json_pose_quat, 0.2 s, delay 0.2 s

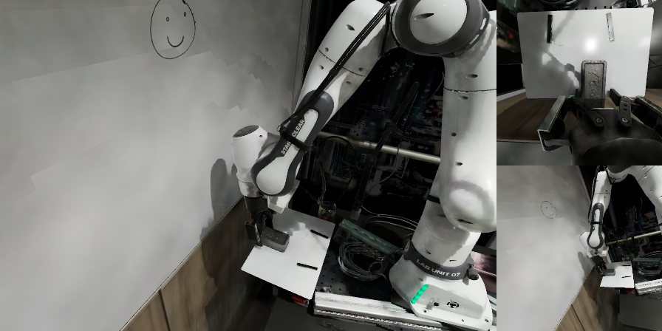R 424 43 72, -20 1 -98, 0 100 1, 74. Camera 192 615 717, 38 -75 -54, -89 -45 0
{"arm": {"position": [0.424, 0.043, 0.072], "rotation": [0.100, 0.001, -0.995, -0.004], "gripper": 0.074}}

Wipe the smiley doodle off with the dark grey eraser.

{"arm": {"position": [0.419, 0.042, 0.073], "rotation": [0.099, -0.003, -0.995, -0.003], "gripper": 0.013}}
